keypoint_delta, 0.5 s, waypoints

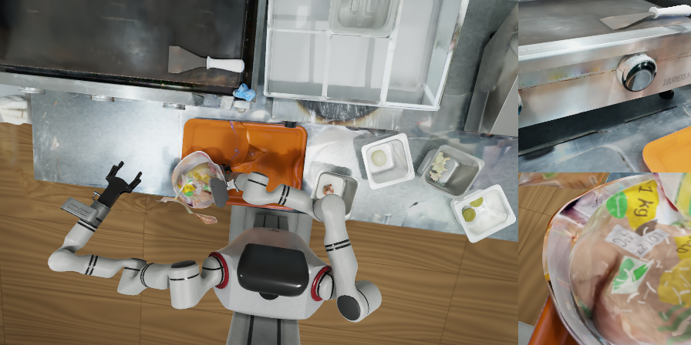R -200 1109 -232, -44 89 -12, -25 0 97, 63. L -496 956 -183, 40 58 71, 87 0 -49, 63. Camera 1169, -6 98 -19, 100 6 0

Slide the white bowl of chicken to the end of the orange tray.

R484498492500499499498499498 L500500500
